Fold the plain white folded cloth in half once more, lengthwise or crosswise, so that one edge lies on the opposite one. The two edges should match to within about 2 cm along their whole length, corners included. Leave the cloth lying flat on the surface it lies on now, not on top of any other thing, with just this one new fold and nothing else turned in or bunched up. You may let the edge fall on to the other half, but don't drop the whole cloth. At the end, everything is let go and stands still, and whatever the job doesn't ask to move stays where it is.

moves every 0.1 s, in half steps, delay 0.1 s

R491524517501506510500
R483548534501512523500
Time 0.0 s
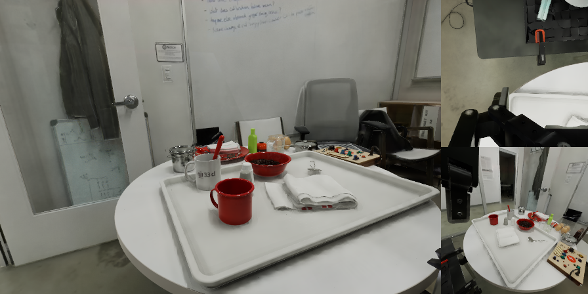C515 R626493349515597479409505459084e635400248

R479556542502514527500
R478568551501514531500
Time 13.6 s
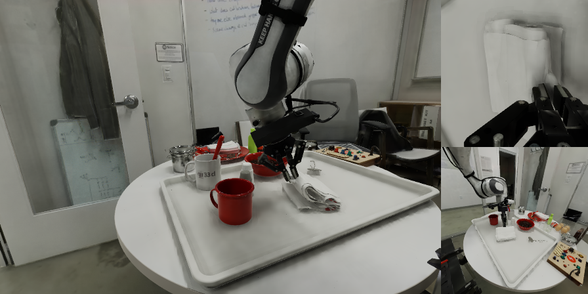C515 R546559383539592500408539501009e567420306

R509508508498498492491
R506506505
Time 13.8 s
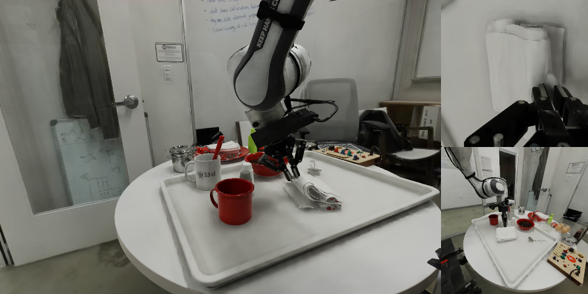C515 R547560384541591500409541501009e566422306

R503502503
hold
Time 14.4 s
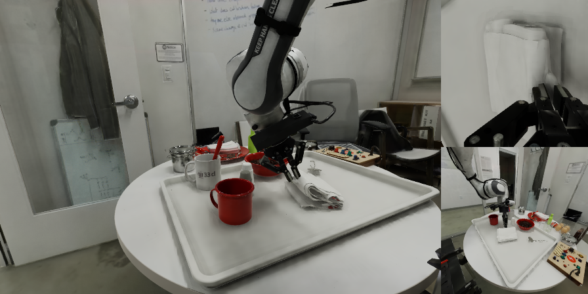C515 R547561385543590500410543501009e565423307

R498498494
R498498494
R498498494
R498498494
R498498494
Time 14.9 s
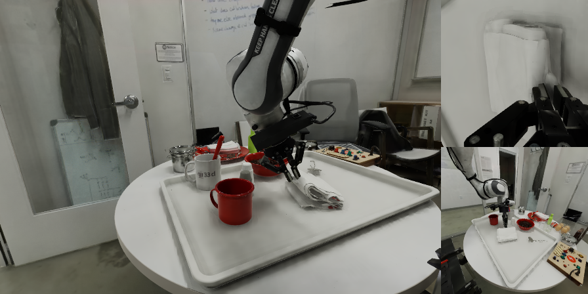C515 R547561385543590500410543500009e565423307

R499498496
R499496496501500502514
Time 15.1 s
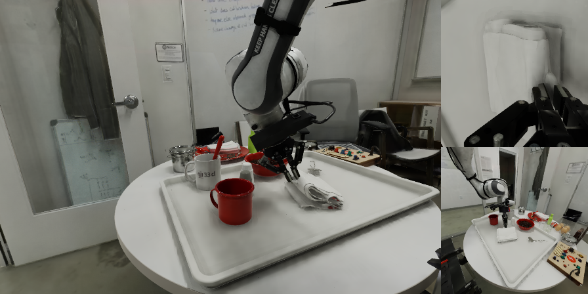C515 R547561385543590500410543500009e565423307

R499494498500500500513
R495474497500500506525
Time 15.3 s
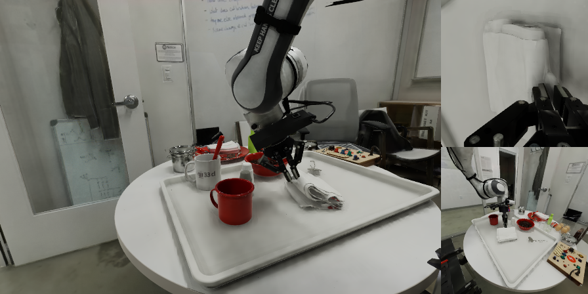C515 R547560385542591500409542500012e565423307

R491454497500500513518
R493420496499500523526
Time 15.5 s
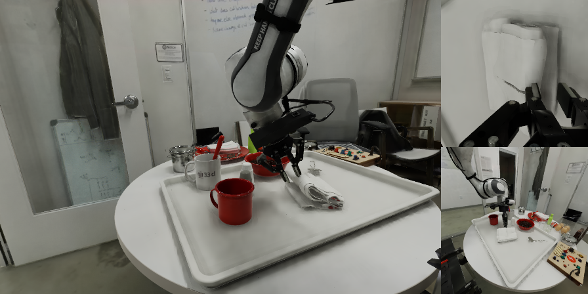C515 R546559385541591500409541500028e566422307

R500392494499500532518
R510382491499500540532
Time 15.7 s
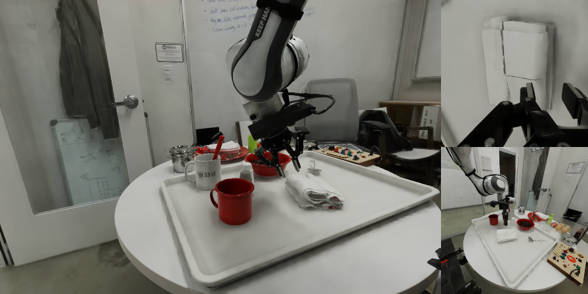C515 R545556385539592500408539500034e568420306

R517384489501500544525
R516422485500500534517
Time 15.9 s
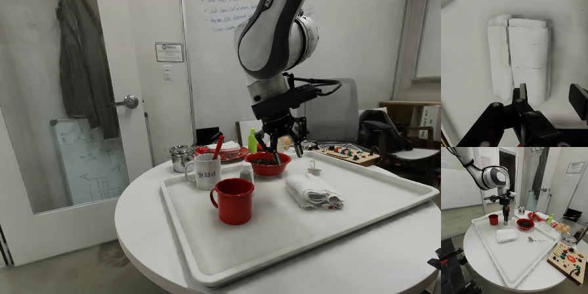C515 R544545386529596500404529501052e577412305

R513462481501500523509
R505494482500500513500
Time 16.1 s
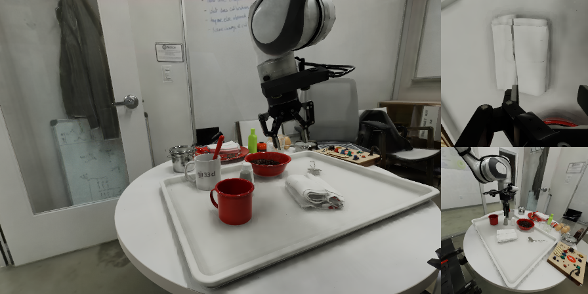C515 R546537386521598499402521501065e585406303

R500514487502498506500
R498520492
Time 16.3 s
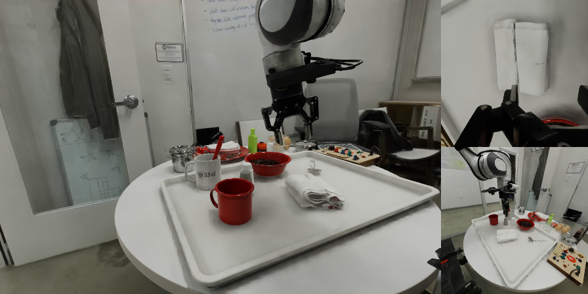C515 R547535385519598499402519501066e588404302

R495518497
R496514499
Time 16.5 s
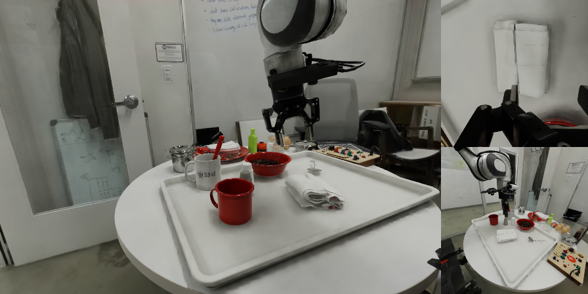C515 R547536385519598499402519500066e588404302

R494508502
R497504503
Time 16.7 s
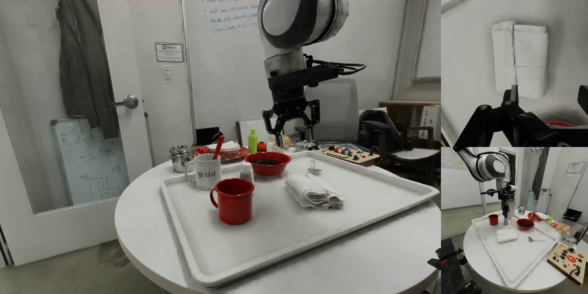C515 R546537384518598500402518500066e588404302

R499502504
R502502506
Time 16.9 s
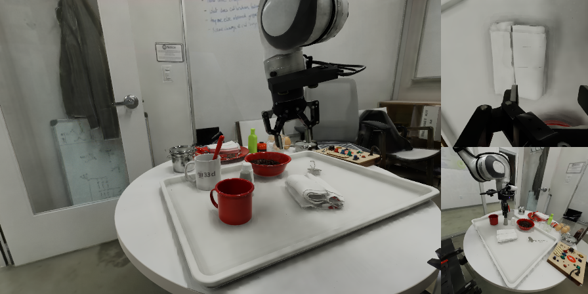C515 R546537384517598500402517500066e588404302

R501502504
R499500504
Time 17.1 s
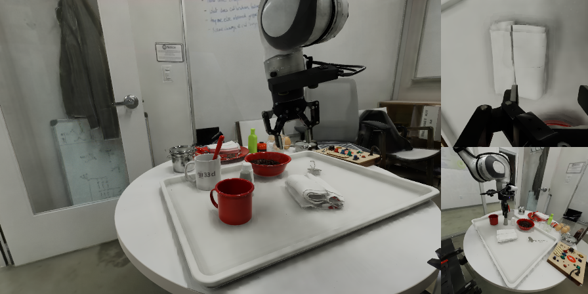C515 R546537384517598500402517500066e588404302

hold
R497498503
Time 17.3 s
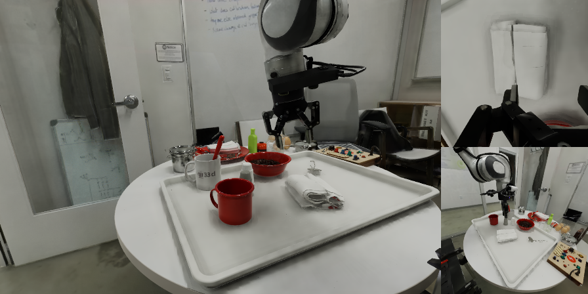C515 R546537384517598500402517500066e587404302

R497498503
R497498503
R499498502
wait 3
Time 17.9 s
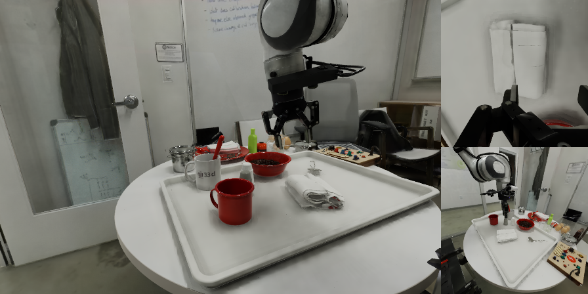C515 R546537384517598500402517500066e587404302

hold
hold
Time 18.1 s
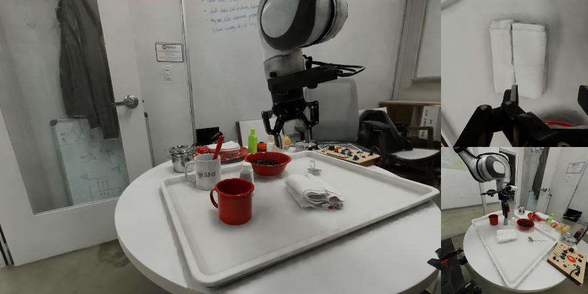C515 R546537384517598500402517500066e587404302

hold
hold
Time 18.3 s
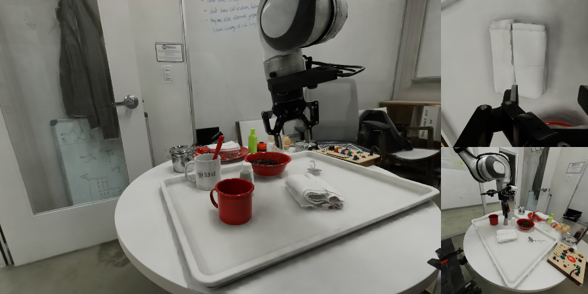C515 R546537384517598500402517500066e587404302

hold
hold
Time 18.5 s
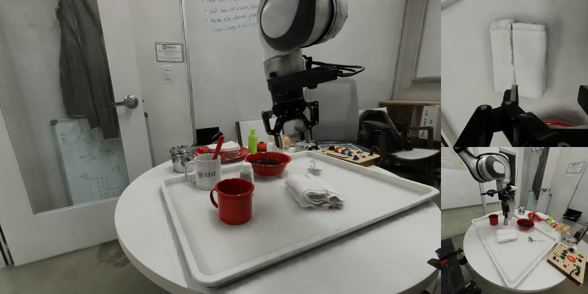C515 R546537384517598500402517500066e587404302

hold
hold
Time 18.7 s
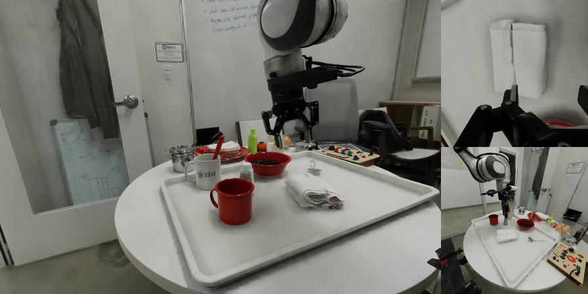C515 R546537384517598500402517500066e587404302

hold
hold
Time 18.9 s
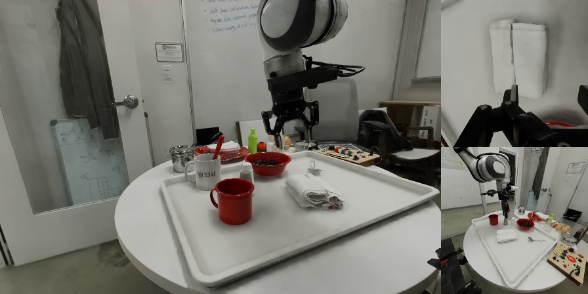C515 R546537384517598500402517500066e587404302

done
